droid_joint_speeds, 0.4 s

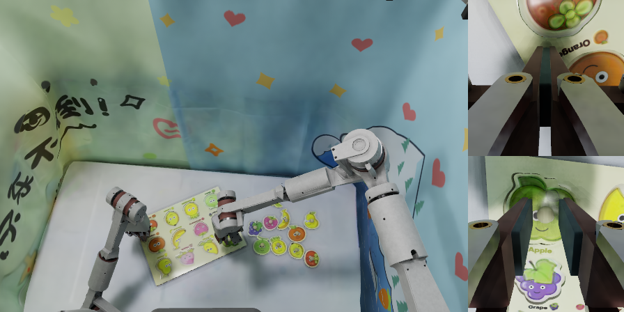R joints 3 102 -28 -87 -85 -61 66, 383 -7 26, -1 1 -100, -51 86 1, 19. L joints -101 -96 123 -122 -1 134 -32, 393 260 21, 0 -1 -100, -4 -100 1, 0. Camera -12 -49 1252, 49 2 -87, 0 -100 -2

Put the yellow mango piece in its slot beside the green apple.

[0.08, -0.04, 0.07, -0.04, 0.07, -0.06, -0.23, 0.66, 0.00, 0.00, 0.00, 0.00, 0.00, 0.00, 0.00, 1.00]
